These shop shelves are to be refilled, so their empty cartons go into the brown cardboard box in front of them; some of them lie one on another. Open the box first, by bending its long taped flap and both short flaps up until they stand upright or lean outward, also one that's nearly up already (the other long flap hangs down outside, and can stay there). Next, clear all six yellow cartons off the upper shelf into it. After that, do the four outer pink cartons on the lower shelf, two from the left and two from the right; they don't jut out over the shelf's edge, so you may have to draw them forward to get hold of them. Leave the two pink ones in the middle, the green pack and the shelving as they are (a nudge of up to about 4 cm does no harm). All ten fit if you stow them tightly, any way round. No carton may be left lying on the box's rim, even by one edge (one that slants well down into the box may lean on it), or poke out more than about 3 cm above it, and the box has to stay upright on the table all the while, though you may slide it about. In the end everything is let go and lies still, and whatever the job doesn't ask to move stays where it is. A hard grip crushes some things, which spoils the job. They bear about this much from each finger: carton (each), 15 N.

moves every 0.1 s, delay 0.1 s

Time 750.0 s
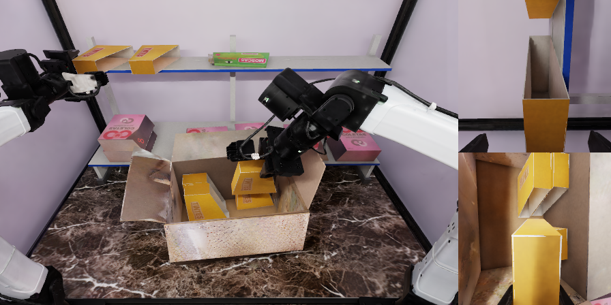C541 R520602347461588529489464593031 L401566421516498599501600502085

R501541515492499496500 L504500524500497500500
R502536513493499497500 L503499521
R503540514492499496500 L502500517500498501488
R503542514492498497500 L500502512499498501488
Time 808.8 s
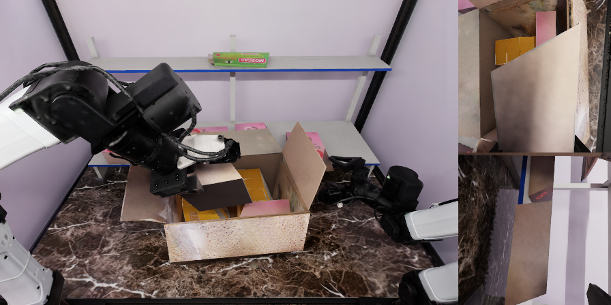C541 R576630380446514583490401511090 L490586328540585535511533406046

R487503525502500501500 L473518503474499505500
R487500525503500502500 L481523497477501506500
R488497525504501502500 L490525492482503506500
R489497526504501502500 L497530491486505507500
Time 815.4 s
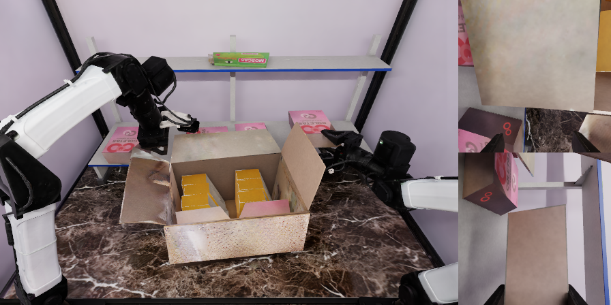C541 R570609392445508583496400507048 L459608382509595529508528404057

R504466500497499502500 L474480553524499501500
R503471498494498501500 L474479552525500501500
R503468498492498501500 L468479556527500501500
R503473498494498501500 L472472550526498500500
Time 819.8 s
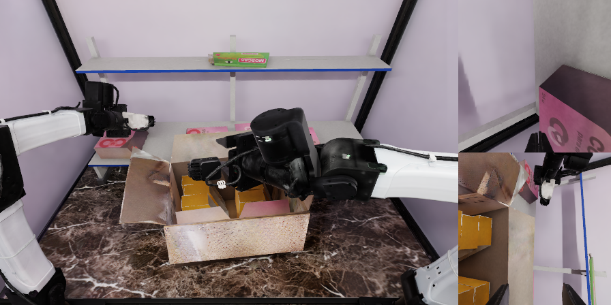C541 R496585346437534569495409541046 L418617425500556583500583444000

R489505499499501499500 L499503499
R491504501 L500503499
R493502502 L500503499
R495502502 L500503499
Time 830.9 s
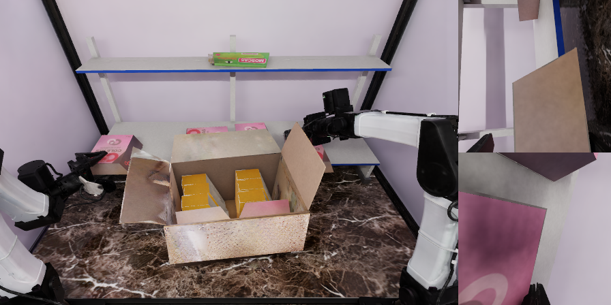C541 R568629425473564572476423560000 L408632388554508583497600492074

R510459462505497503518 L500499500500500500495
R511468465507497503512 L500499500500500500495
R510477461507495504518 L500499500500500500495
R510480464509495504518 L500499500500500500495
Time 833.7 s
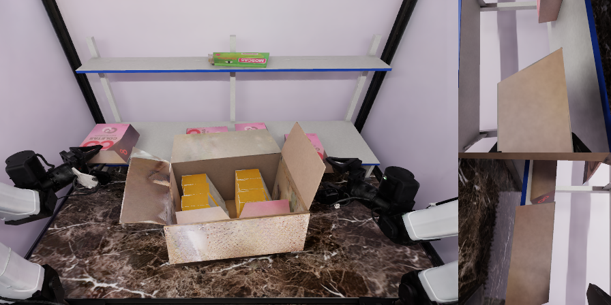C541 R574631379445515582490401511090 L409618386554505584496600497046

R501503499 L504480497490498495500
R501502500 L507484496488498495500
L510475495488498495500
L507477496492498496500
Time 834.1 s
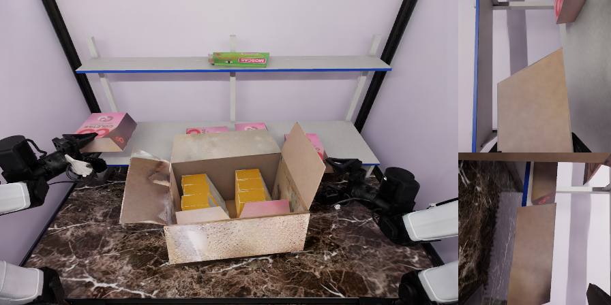C541 R574632378445515582490401512090 L411607386553506584498600494046

L512480495491497496500
L517488494489497496500
L524484493488497496500
L517484494491497497500
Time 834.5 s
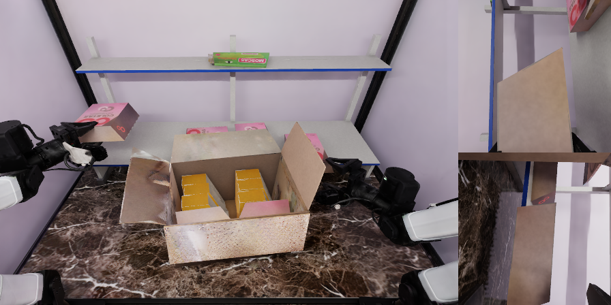C541 R574632378445515582490401512090 L416597384553508584500600491046

L519488494491496498500
L523496494490495498500
L533497493489496498500
L524496494492496499500
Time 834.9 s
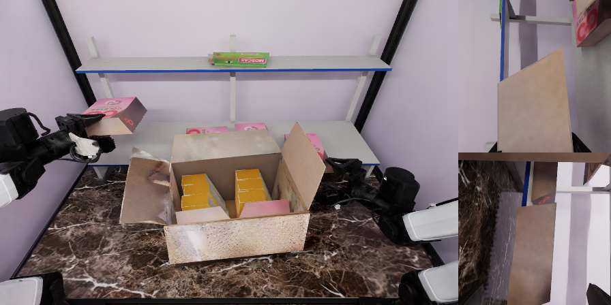C541 R574632378445516582490401512090 L426590381554511584501599486046

L521494494493495500500
L523497495492494500500
L532497493492494500500
L525497494494495500500
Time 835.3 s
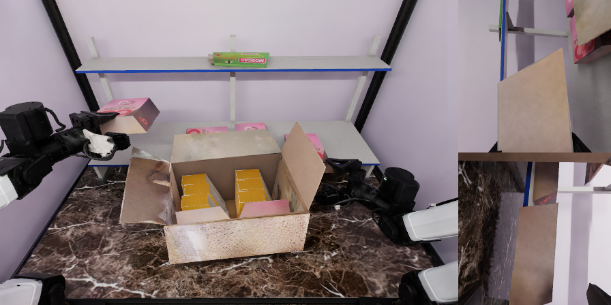C541 R574632378445516582490401512090 L437588378554516583501598481046

L521497495494494501500
L521496495495493501500
L530495492495494501500
L524497494496495500500
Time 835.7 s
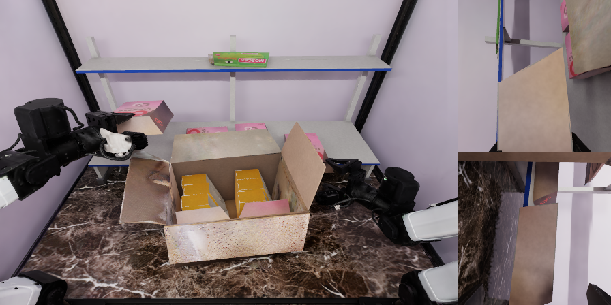C541 R574632378445516582490401513090 L448586374554520582501597476046

L521500497495493501500
L523503499494492501500
L533502495493494501500
L526501496495495501500
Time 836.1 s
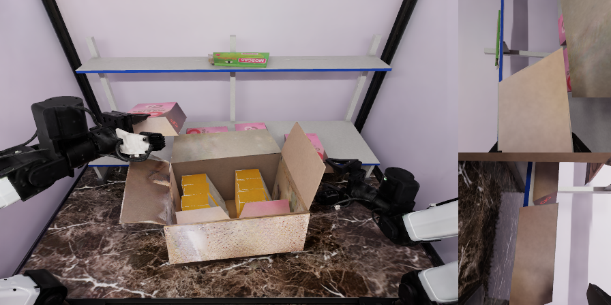C541 R574632378445516582490401513090 L459584370554523581501596473046

L522502497495493501500
L524501496496493501500
L533501493495493501500
L527501494496495500500
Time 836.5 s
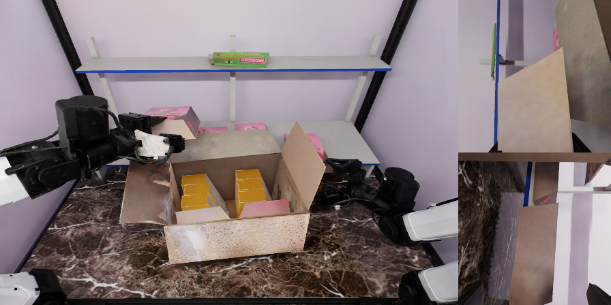C541 R574632378445516582490401513090 L469584366553526580500595469046

L524503496496493500500
L524503495497493500500
L532502492496493501500
L527502493497495501500
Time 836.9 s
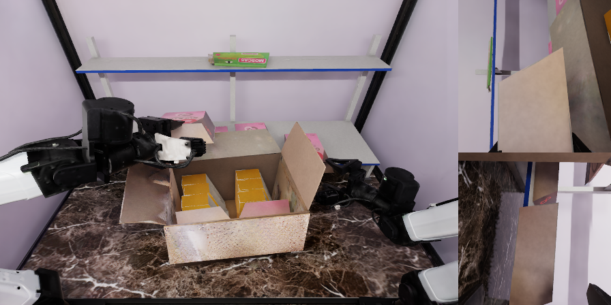C541 R574632378445516582490401513090 L480584361552529580501594465046

L525503494497494501500
L525504493497493501500
L531504491497493500500
L528505491497495500500
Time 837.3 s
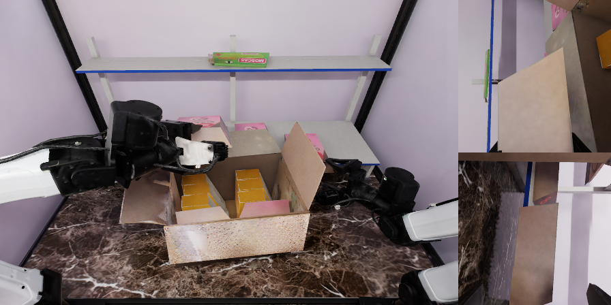C541 R574632378445516582490401513090 L489584358551532580501593463046

L521507494498494501500
L515506497498494501500
L516503496499495501500
L515504496499496501500
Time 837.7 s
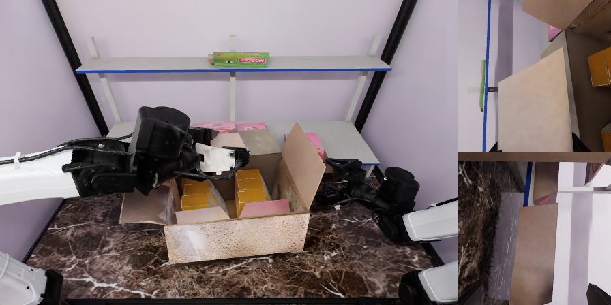C541 R574632378445516582490401513090 L499585353550533580502592460046

L512505498499496501500
L509505499499496501500
L508504500499496502500
L508504500500496502500
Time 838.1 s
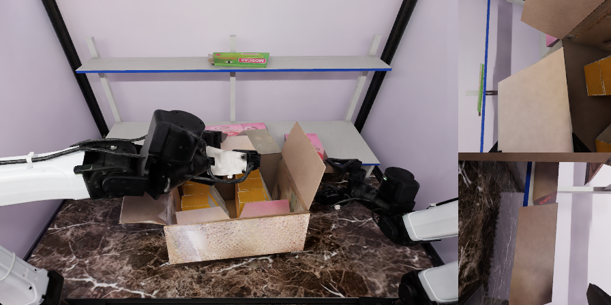C541 R574632378445516582490401512090 L503585351550534580503591459046

L508504500500497502500
L507506499500497502500
L505506501500497502500
L503504502500497502500
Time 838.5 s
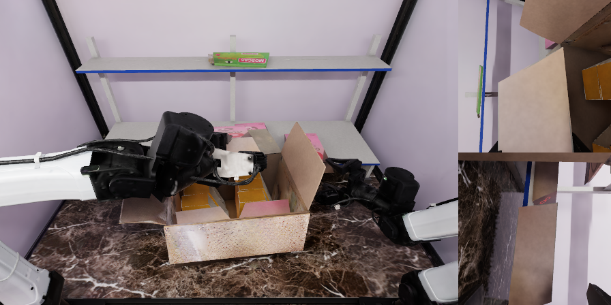C541 R574632378445516582490401512090 L506586350549535580503591459046

L501503503500497502500
L500503503500498502500
L500503503
L501504503
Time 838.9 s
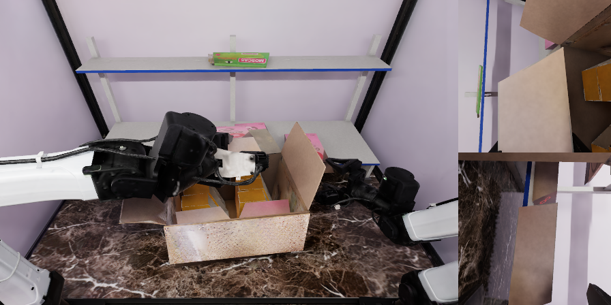C541 R574632378445516582490401512090 L506586350549535580504591458046

L501504503
L500503502
L499502501
hold
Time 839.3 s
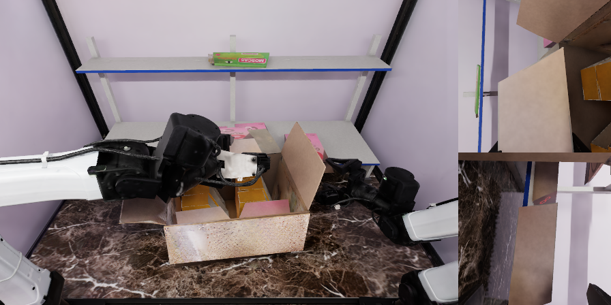C541 R574632378445516582490401512090 L507587350547536581503591458046

hold
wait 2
R497500505 L513501493499498500500
R495500510501500501500 L525504485498497499500
R493500514 L534506481497496499500
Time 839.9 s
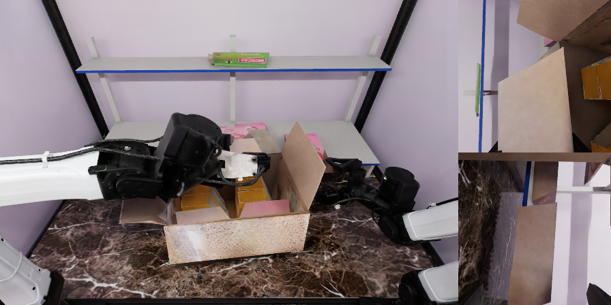C541 R574632379445516582490401512090 L508586350546536581503591458046

R492502516501501502500 L536511478496495500500
R489501515 L533513480496493501500
R489498514503500503500 L528510482496493500500
R489498517503501503500 L519517490495494500500
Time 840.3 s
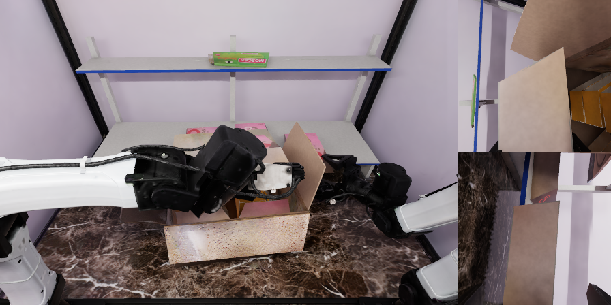C541 R572632384445515582489401511090 L521588343545537581505590456046

R489498520503501504500 L510526499493495501500
R487497522503501504500 L501531508492495501500
R487497523503500505500 L498531511492497500500
R491497515502501504495 L497529512493498500500
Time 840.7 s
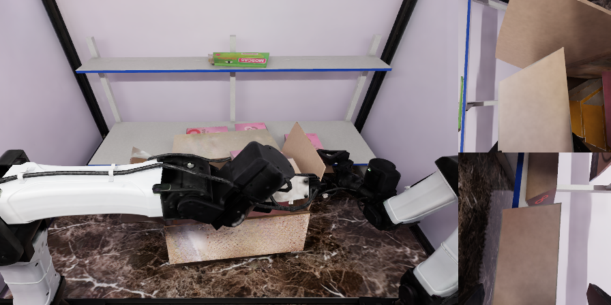C541 R569632390445512583491401508090 L526594340542542581507587451046

R494499507501500503495 L496530511494499500500
R496500501500500503495 L497533507496500501500
R496500499499500503495 L499532505497501500500
R496501499499500502495 L500523504498501499534
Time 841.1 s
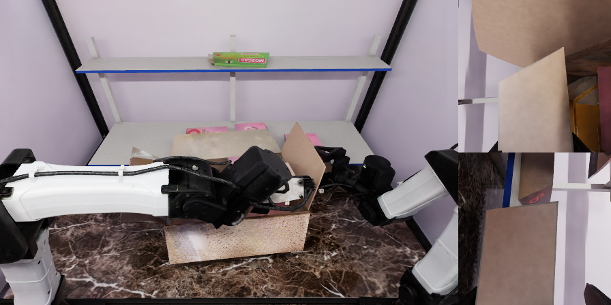C541 R568631393445510583492401506084 L525600343540545580507585448046

R496502499499500502495 L500513504498500499534
R497502499499500502495 L499506504499500498523
R499502500499500501495 L498507503
R500502500499500501495 L498507503
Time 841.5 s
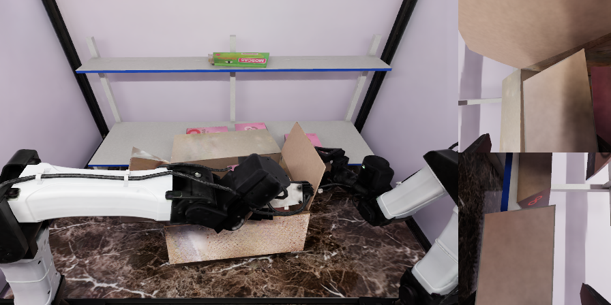C541 R567631393445509583493400507077 L526603343541545579508585448080

R500501499500500500495 L497508503
R500501499500500500495 L497508503
R500501499500500500495 L497504502
R500501499500500500495
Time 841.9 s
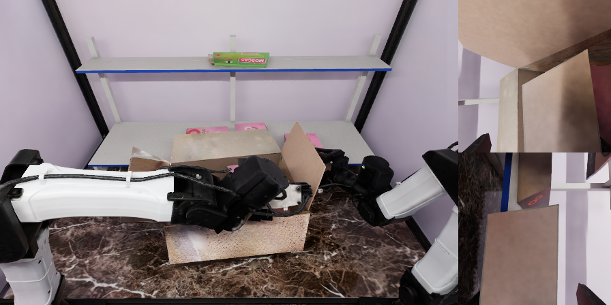C541 R567631393445509583494400507071 L525605344541546579508585447080

R500501499500500500495 L499498499
R500502499500500500495 L500497499
R500502499499500500495 L499496499
R500502499499500500495 L499496500
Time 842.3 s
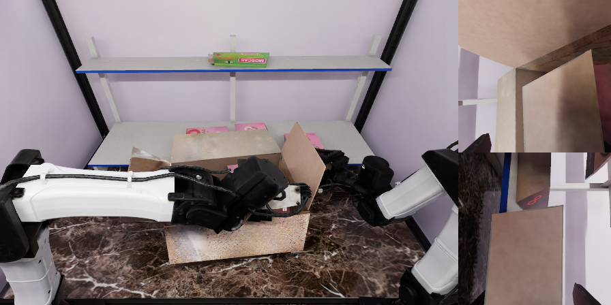C541 R567631393445509583494400507064 L525606344541546579507584447080

R500501499499500500495 L499496500
R500501499499500499495 L499496500
R500501499499500500495 L499497500
R500501499499500499495 L499497500
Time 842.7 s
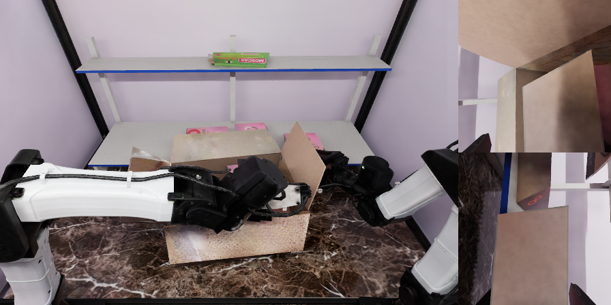C541 R567631393445509583494400507057 L525606344541546579508584447080

R500501499499500499495 L500498500
R500501499499500500495
R500500499500500500495
R500498499501500500495
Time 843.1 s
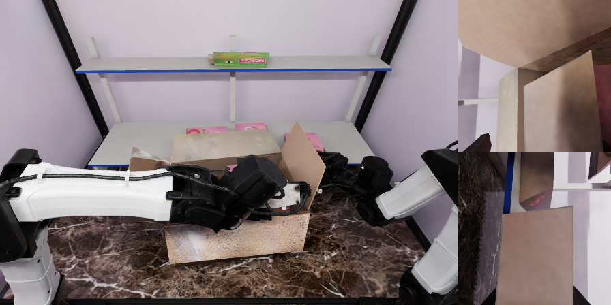C541 R567632393445510583494400508051 L525605344541546579508584447080

R500498499501500500495
R500498499501500500495
R500498500501500500495
R500498500501500500495
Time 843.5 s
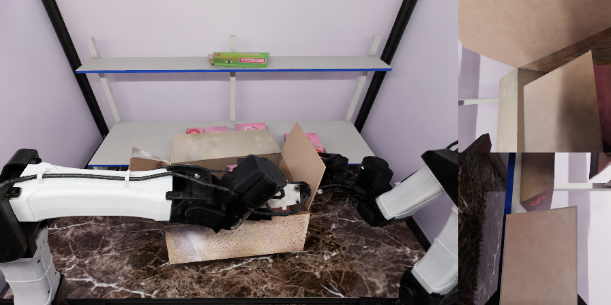C541 R567632393445510583494401508046 L525605344541546579508584447080

R500498500501500500508
R500498500
R500498500 L500504501491500500500
L500508502483501499500
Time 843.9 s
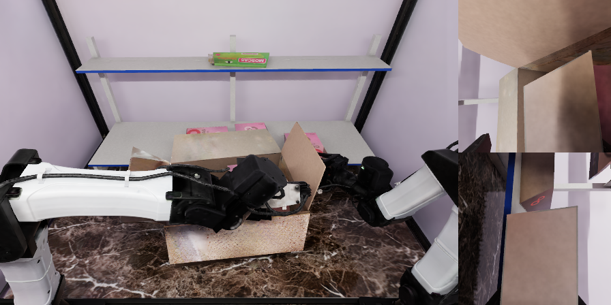C541 R567632393445510583494401508046 L525605344541546579508584446080

L500511503476501498500
L501517503473501498500
L502529497470502500500
L503539492469503501500
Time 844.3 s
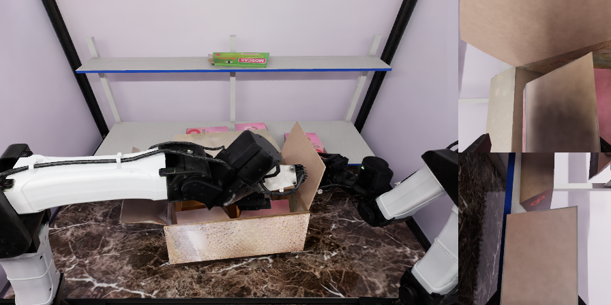C541 R567632393445510583494401508046 L524602347544557569514572432080

L504542487468503502500
L504540485467503502500
L505520480475502502500
L505504476483502502500
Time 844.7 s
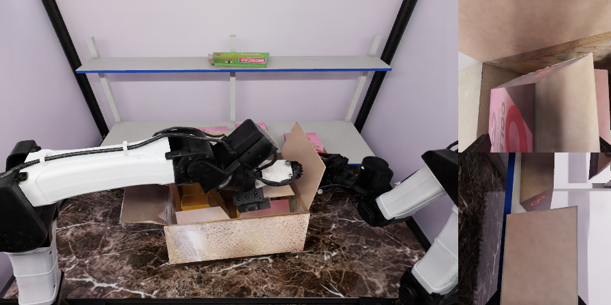C541 R567632393445510583494400508046 L524609345546573551514551415080

L504491472490502503500
L504485471494502503500
L505485468496502505500
L504489468496502506500
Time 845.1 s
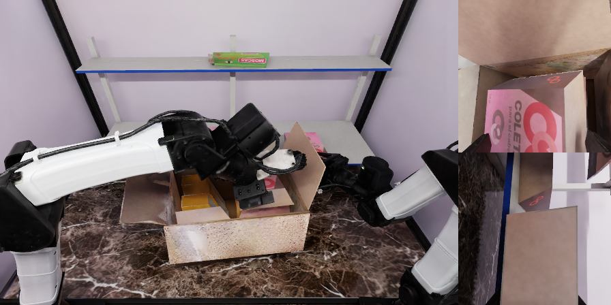C541 R567632393445509583494400507046 L525601340549575545516542411080

L488496483498500509500
L472501498501499511500
L459502510503498512500
L464498510503498509500
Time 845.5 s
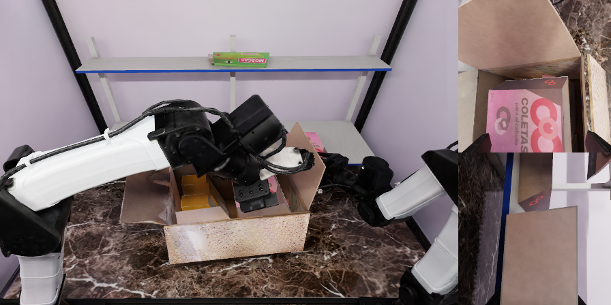C541 R567632393445509583494400507046 L524596335548577542514541410080

L459490514505499507500
L458487514506500506500
L454490515506500508500
L465493512505501508500
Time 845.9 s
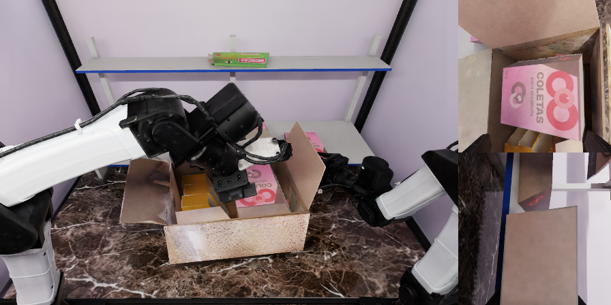C541 R567632393445509583494400507046 L513592339544577546516544411080

L465494512506501508500
L463497512505501509500
L456498514506501510500
L464496512505501508500
